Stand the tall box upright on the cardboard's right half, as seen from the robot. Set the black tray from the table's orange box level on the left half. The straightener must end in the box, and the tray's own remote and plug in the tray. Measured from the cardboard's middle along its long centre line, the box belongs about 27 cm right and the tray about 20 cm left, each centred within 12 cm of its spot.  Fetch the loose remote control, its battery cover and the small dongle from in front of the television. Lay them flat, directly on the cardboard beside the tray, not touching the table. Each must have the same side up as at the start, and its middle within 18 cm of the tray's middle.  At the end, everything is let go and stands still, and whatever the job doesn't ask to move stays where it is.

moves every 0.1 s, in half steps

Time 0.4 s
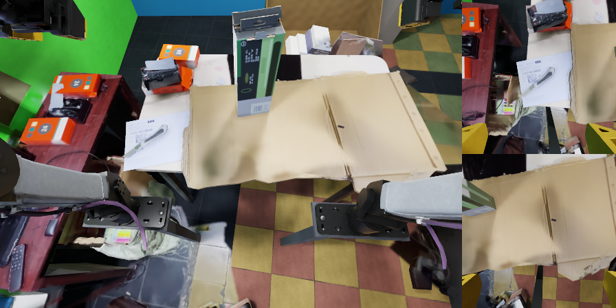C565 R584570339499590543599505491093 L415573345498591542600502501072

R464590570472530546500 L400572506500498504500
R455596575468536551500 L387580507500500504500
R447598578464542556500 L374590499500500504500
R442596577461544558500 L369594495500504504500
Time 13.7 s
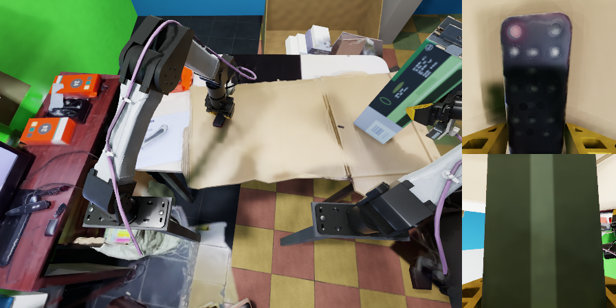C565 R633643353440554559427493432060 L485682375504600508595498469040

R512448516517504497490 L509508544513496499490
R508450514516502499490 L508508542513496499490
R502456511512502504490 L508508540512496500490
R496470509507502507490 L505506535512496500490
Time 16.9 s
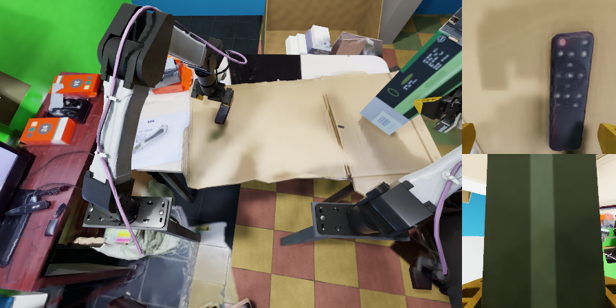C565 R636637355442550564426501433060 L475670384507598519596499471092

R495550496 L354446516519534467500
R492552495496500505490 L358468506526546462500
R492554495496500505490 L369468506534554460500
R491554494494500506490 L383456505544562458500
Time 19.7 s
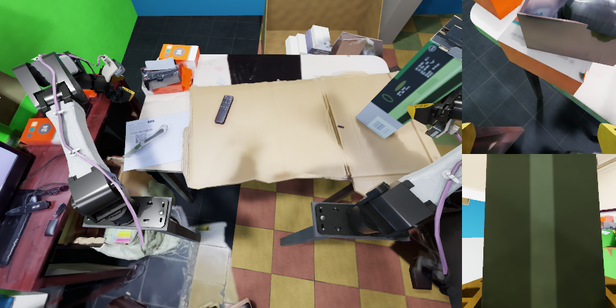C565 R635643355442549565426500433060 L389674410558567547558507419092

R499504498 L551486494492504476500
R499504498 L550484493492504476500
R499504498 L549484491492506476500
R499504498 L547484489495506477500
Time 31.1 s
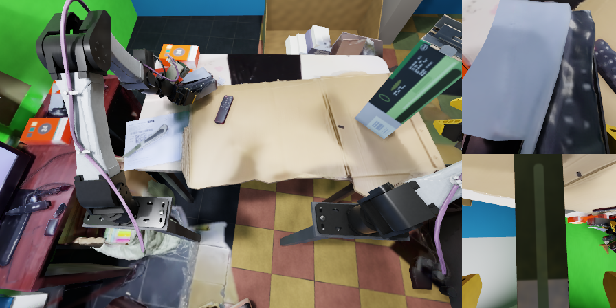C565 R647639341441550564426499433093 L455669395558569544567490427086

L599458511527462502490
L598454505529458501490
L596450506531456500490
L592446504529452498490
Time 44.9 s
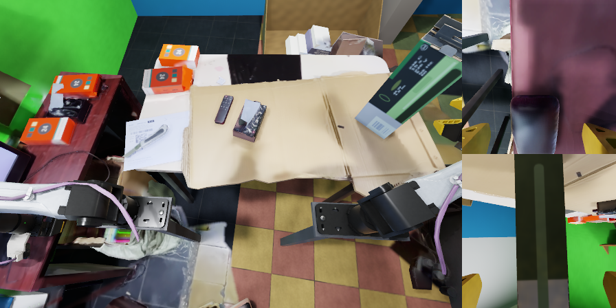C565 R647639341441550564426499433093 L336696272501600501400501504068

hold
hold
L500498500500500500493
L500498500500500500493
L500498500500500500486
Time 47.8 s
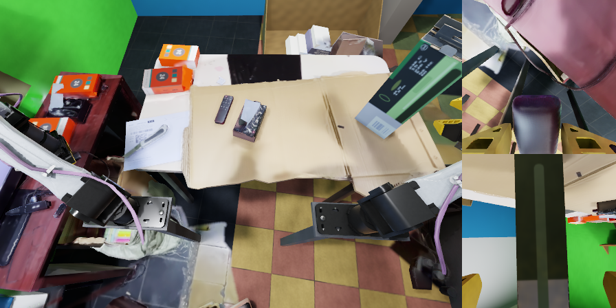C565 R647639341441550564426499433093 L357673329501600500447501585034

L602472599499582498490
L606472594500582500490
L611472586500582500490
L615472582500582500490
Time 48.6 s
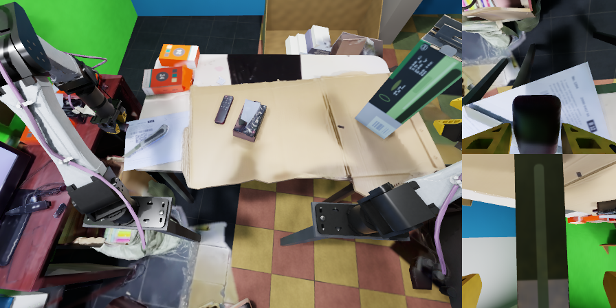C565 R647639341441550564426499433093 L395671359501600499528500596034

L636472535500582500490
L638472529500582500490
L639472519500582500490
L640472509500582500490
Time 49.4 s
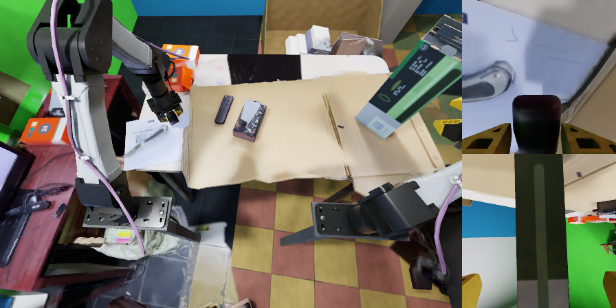C565 R647639341441550564426499433093 L443670365501600498590500543034

L638472463500582500490
L636470457502582499490
L624472453502578499490
L615474449502574499490
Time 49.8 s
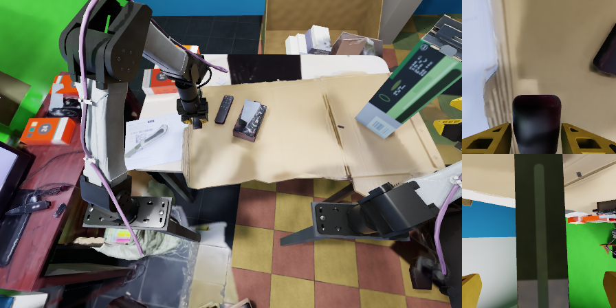C565 R647639341441550564426499433093 L466670358500600498600500503034

L591496453502562499490
L572516457502552499490
L541534472502536499490
L518550484502522499490
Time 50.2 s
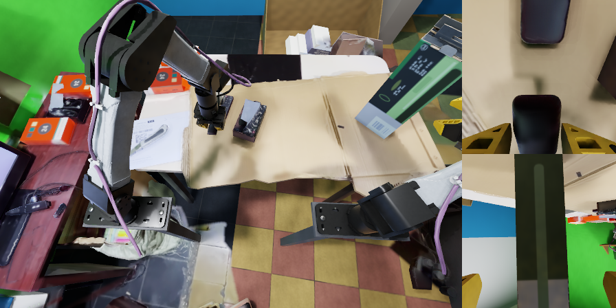C565 R647639341441550564426499433093 L478670353500600499598499479034

L500558488498512501490
L494554490498508501490
L496542493500506500490
L499534498502506499490
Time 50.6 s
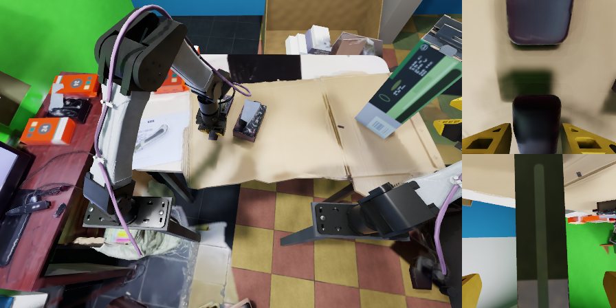C565 R647639341441550564426499433093 L478678352500600498597500477034

L498530497502506499490
L497530495
L497528495
L497526495
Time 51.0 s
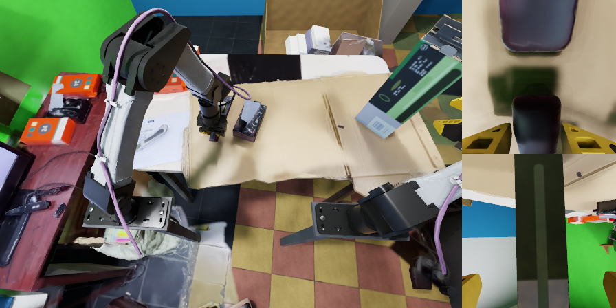C565 R647639341441550564426499433093 L478681352500600499597500477034

L496520493
L497514495
L497510495
L497510495
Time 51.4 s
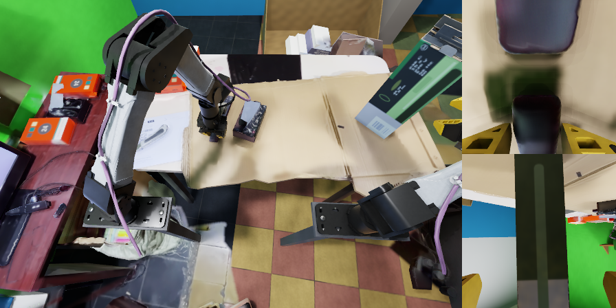C565 R647639341441550564426499433093 L478682352500600499597499477034

L496510493
L496510493
L496508493
L495506492
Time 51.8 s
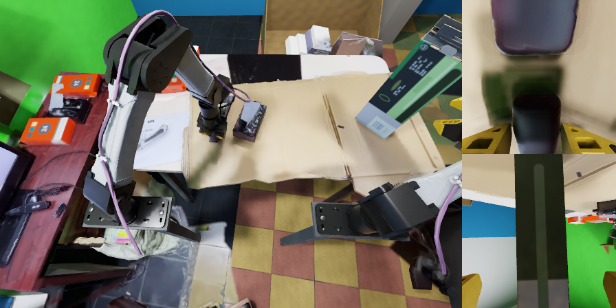C565 R647639341441550564426499433093 L478683352500600499597499475034

L496504493
L498502497
hold
hold
hold
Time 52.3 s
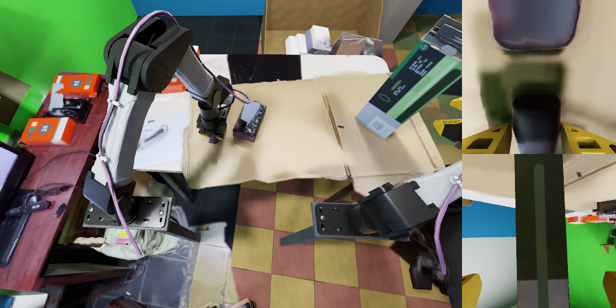C565 R647639341441550564426499433093 L478683352500600499597500474034

L500500500500500500540
L500500500500500500540
L500500500500500500538
L500500500500500500514
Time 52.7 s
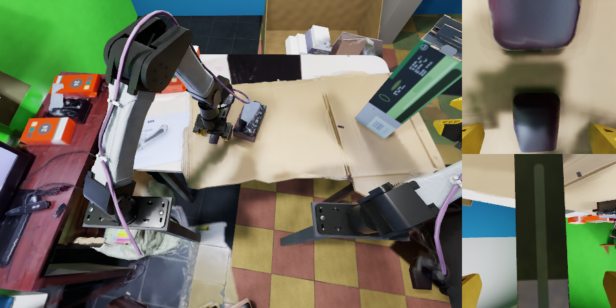C565 R647639341441550564426499433093 L478683352500600499597500474078

L500500500500500500507
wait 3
L500494500
L500490500
L500472500
L500454500
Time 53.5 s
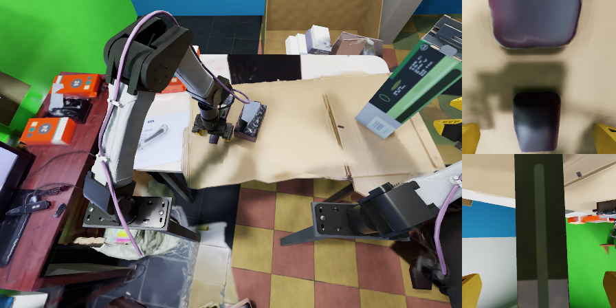C565 R647639341441550564426499433093 L478683351500600498597500474084

L491420508500496500500
L482384516500494500500
L441378542503482498500
L400392558503472498500
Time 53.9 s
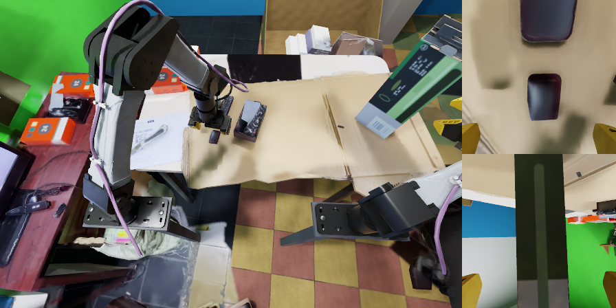C565 R647639341441550564426499433093 L474672354501600499597499478084

L351432560500462500500
L329462548497460502500
L330474533497462502500
L332476525498464501500
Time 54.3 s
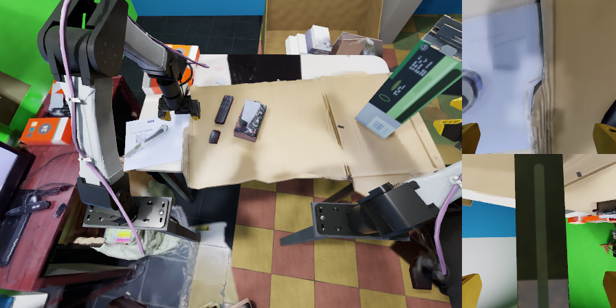C565 R647639341441550564426499433093 L450669363501600499600499500084

L332476511500466500500
L328478501500464500500
L330480484500464500500
L332480477501464502500
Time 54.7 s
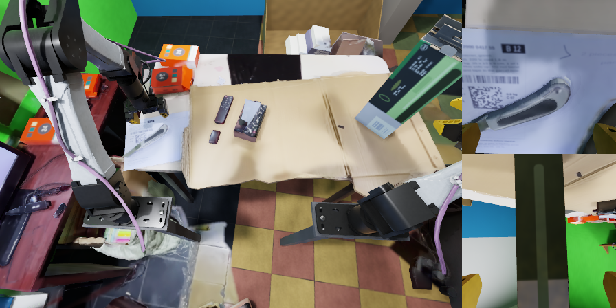C565 R647639341441550564426499433093 L418670363501600498596499526084

L336482461501466502500
L338482453503466501500
L342484436503464501500
L345484430503464501500
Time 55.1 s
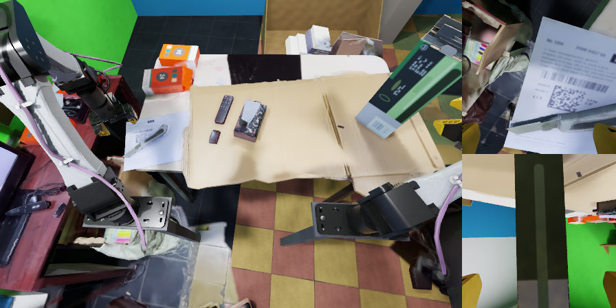C565 R647639341441550564426499433093 L391670353502600497588499548084

L354484417504464502500
L359484411504466502500
L369486396504464502500
L373486388504464502500
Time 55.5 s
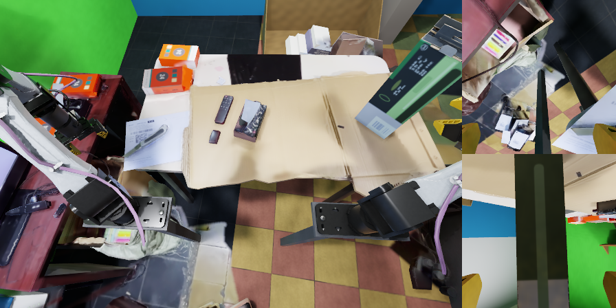C565 R647639341441550564426499433093 L369670337503600498574499567084

L386488375502464503500
L395490370503464505500
L408492361503464505500
L416494354502464503500
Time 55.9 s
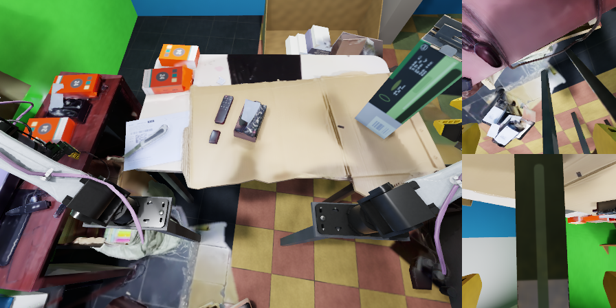C565 R647639341441550564426499433093 L352671314503600499556499583084

L428508354502466503500
L437520358500468504500
L450546390500476504500
L455564417500484504500
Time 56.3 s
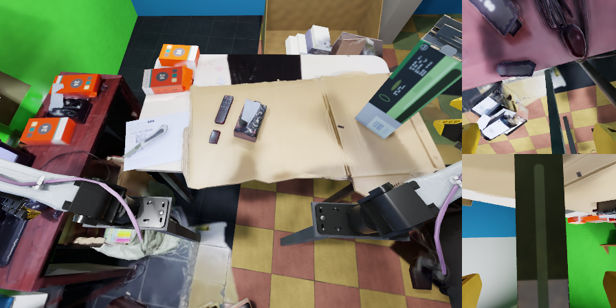C565 R647639341441550564426499433093 L345676290505600499538499593085

L457564458501492506500
L451554486504498510500
L451526500503500512500
L454504503503500512500
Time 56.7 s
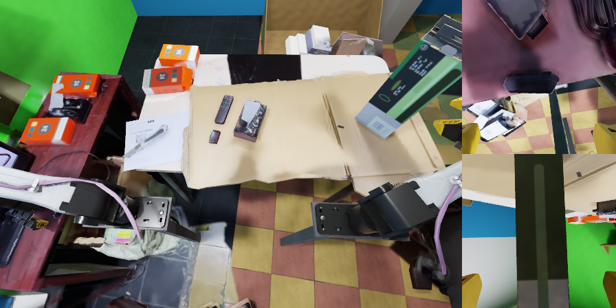C565 R647639341441550564426499433093 L343686286505600499536499593085

L464492503502500511500
L469490503503500508500
L473490503501500506500
L475490502501500506500
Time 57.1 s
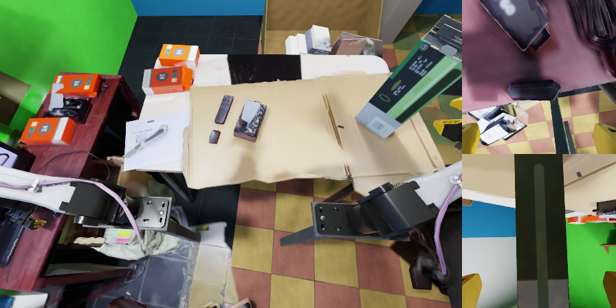C565 R647639341441550564426499433093 L342686287503600500536499593085

L480492503
L491494501
L496496500
hold
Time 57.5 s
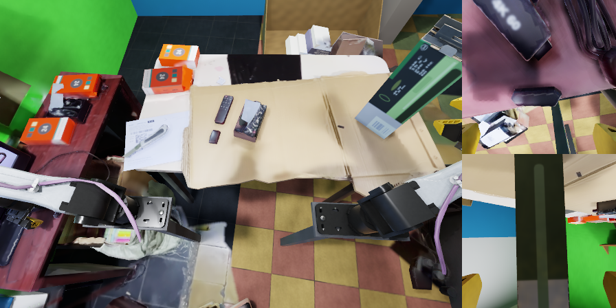C565 R647639341441550564426499433093 L339685287501600500537500593085

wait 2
L500508500
L499520498
L497536499
L499550498
L501552497500498500500
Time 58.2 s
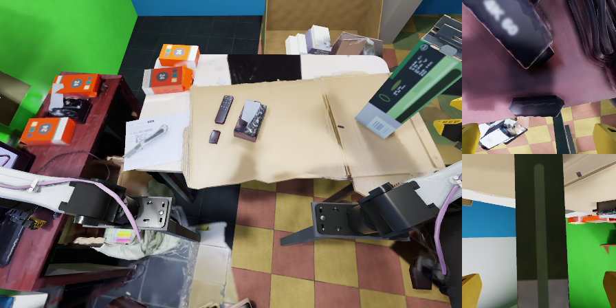C565 R647639341441550564426499433093 L339690287502600500537499593085

L499546498
L494536499
L490530499
L493520500
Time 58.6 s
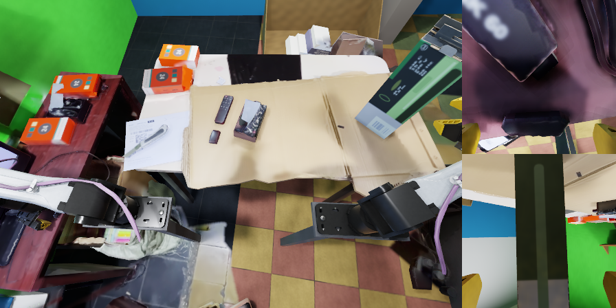C565 R647639341441550564426499433093 L339695287502600500537499593085

L496514498
L499510498
L501508497
L501508497
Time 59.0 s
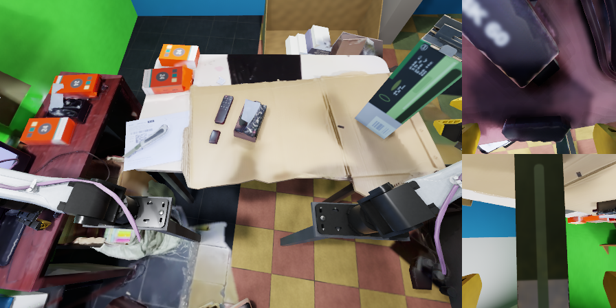C565 R647639341441550564426499433093 L338695287501600500537500593085

L502508499
L503508498
L503506498
hold
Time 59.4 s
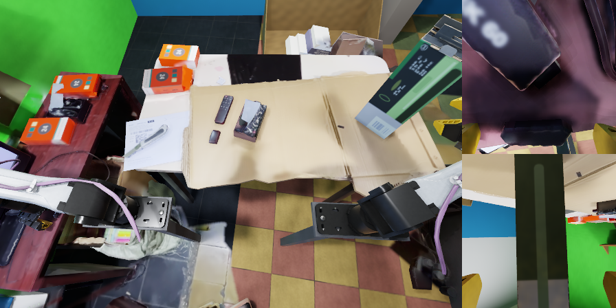C565 R647639341441550564426499433093 L338696287501600500537500593085

hold
hold
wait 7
L503502501501498497493
L501502502501498497493
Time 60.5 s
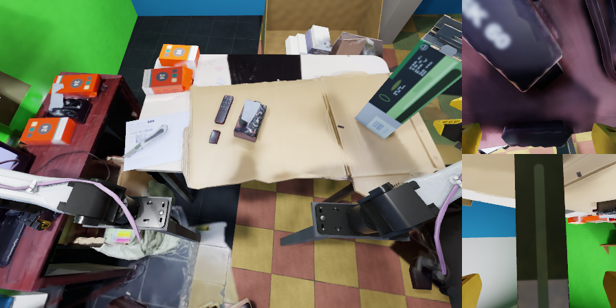C565 R647639341441550564426499433093 L338696287501600500536500593081

L501502502499498498486
L499500503500500500486
L499500503500500500486
L499500503500500500486
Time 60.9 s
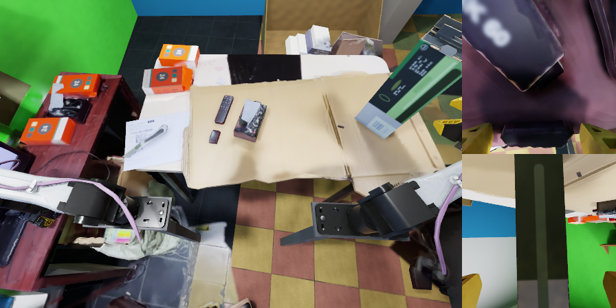C565 R647639341441550564426499433093 L339696287501600500535500594061

L499500503500500500486
L499500503500500500486
L499500503500500500486
L498500501500500500486
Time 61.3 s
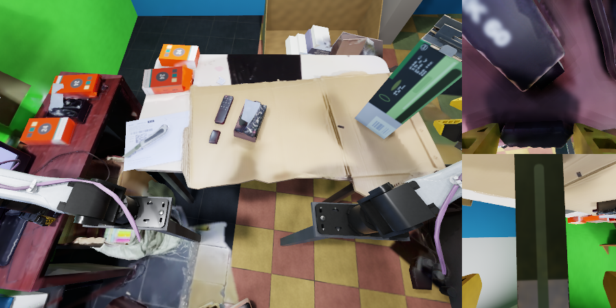C565 R647639341441550564426499433093 L339696287501600500535500594053

L500500500500500500493
L502478499500500500493
L504454500500500500493
L512412504500504500490
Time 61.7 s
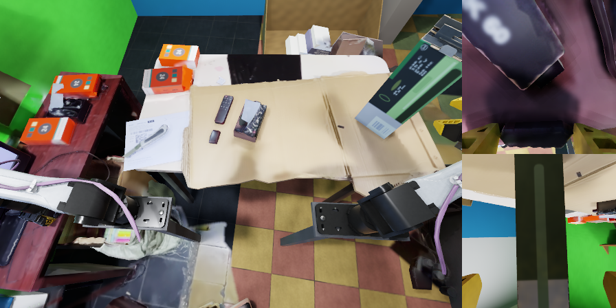C565 R647639341441550564426499433093 L340696287502600500535500594053

L515372509500506500490
L514336548501526502490
L515326588501546506490
L542362632501570502490
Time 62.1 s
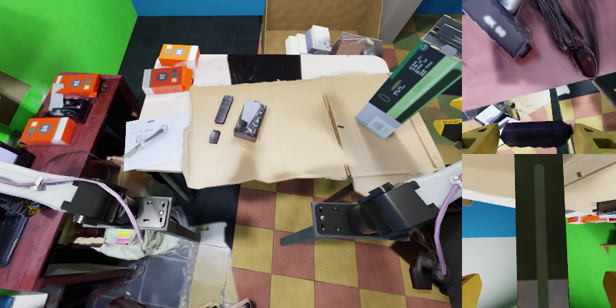C565 R648639341441550564426499433093 L340675295498600500545500589053

L570404650500586496490
L589446645495592492490
L595464636495594492490
L595466629498594497490
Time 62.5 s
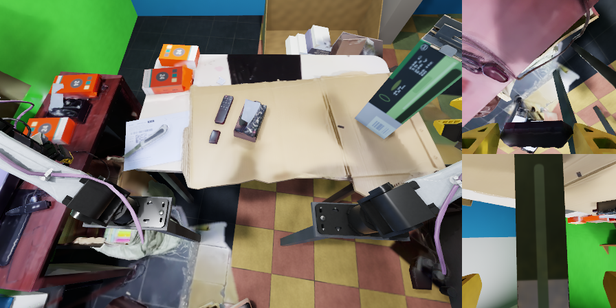C565 R648639341441550564426499433093 L353669320502600499581499559053

L592464629500596500490
L598462623501596502490
L604460617504596502490
L610458608504596502490
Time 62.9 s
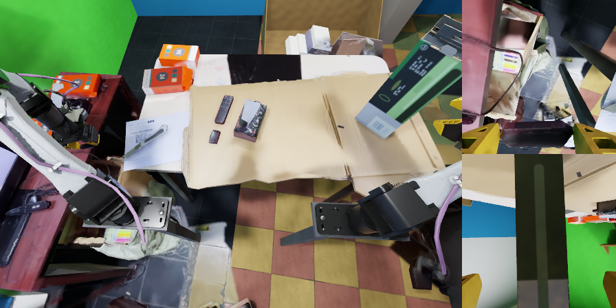C565 R648639341441550564426499433093 L368669338503600497598498520053

L614456603504596502490
L622456593504596502490
L627454590507596503490
L631452581508596502490
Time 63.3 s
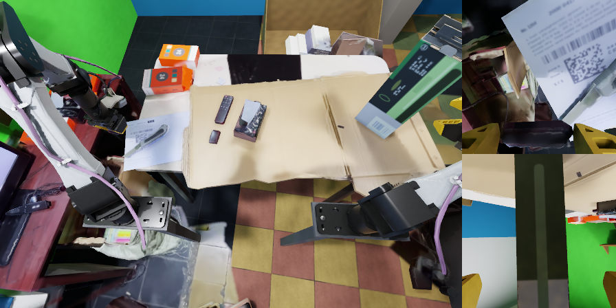C565 R648639341441550564426499433093 L393669354502600495594496466053

L635450576508596502490
L641450563508598502490
L647450557508598502490
L650450540507598500490
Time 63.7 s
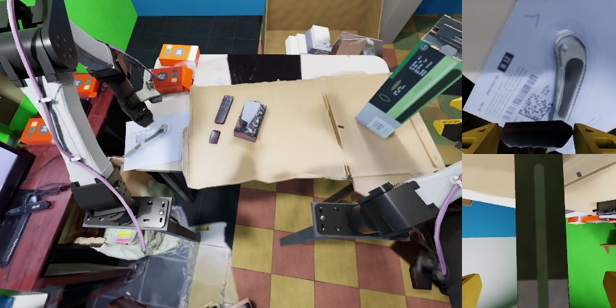C565 R648639341441550564426499433093 L414668362501600495571496429053

L652450532507596500490
L653450518509596499490
L656450508508596497490
L657450494508596497490
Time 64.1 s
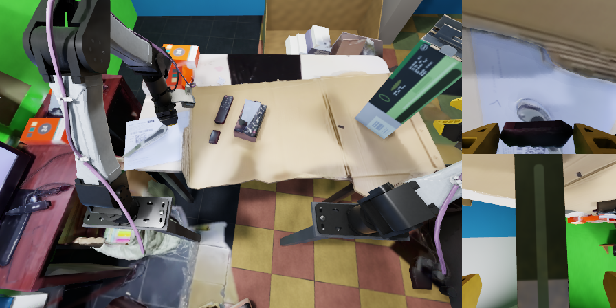C565 R648639341441550564426499433093 L443667363499600495523496403053

L658450484506596499490
L656450471506598499490
L655450462507598496490
L650450446507596496490
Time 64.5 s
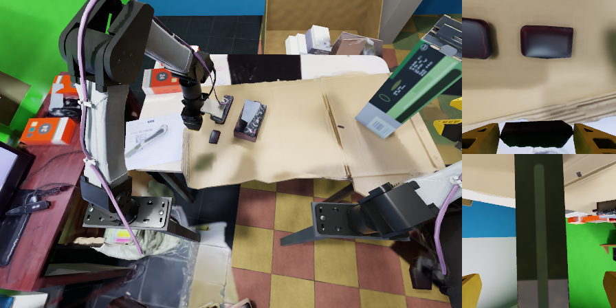C565 R648639341441550564426499433093 L466667357498600496480496402053

L647450436505596497490
L643450422504596495490
L639450413504596495490
L627464402504594495490
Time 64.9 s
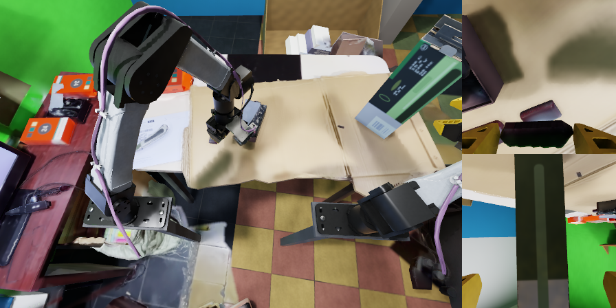C565 R648639341441550564426499433093 L492666341497600497432496427053

L618476395504592495490
L593510411504578495490
L570544430503562493490
L540566466504540495490
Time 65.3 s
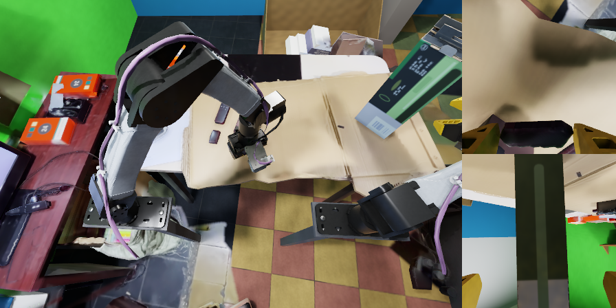C565 R648639341441550564426499433093 L507667326498600499410497457053

L517578485501524497490
L506558499501512497490
L508536505502510496490
L510522505503508493490
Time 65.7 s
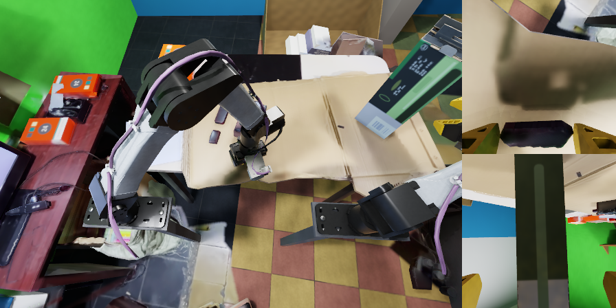C565 R648639341441550564426499433093 L507679324496600498407496463053

L510518505504506495490
L507518503502506496490
L501520502
L501516502
